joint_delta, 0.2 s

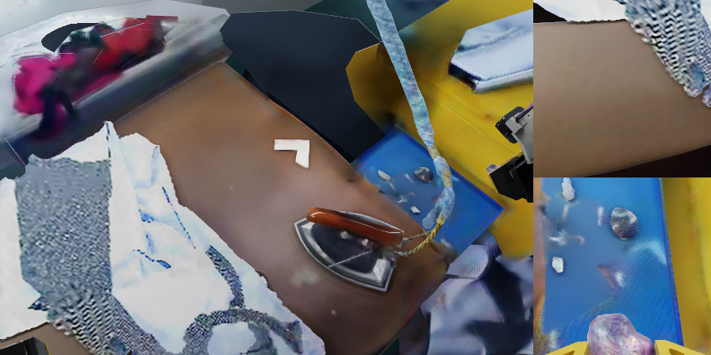R joints -45 104 89 -49 -30 -53, 361 -475 169, 61 9 -78, 23 -97 7, 22. L joints 14 77 98 -84 7 12, 272 277 306, 47 -1 -88, 0 -100 1, 93. Camera 76 50 805, 53 -21 -82, -36 -93 0

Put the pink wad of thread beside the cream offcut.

R543432570432520570478
